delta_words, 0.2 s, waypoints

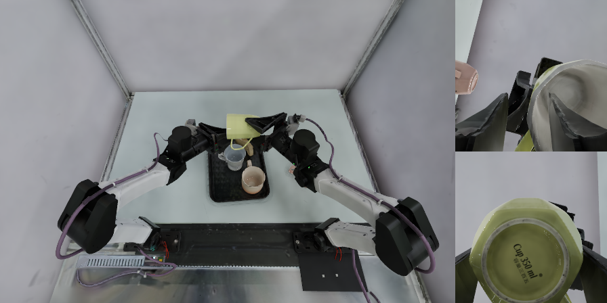R 60 579 433, -64 3 77, 1 100 -2, 77. L -4 623 437, 73 19 65, -1 -95 30, 31. Camera 854, -2 86 51, 100 2 0

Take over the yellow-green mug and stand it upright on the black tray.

R close 40 L right 1 up 2 tipright 1 close 1
